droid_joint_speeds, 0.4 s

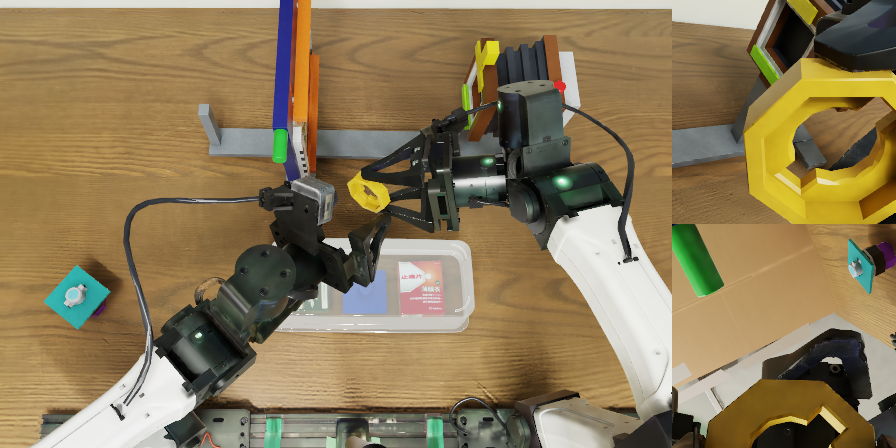R joints 14 81 64 -32 -67 63, 278 -23 278, 3 96 -29, -38 -26 -89, 50. L joints -47 55 33 9 -6 -28, 259 2 255, 74 -63 -23, -50 -75 43, 75. Camera 22 31 890, 33 -1 -94, 0 -100 1

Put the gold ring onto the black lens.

[0.00, 0.00, 0.00, 0.00, 0.01, -0.01, 0.60, 0.01, 0.09, 0.03, 0.07, 0.01, 0.00, 0.22]
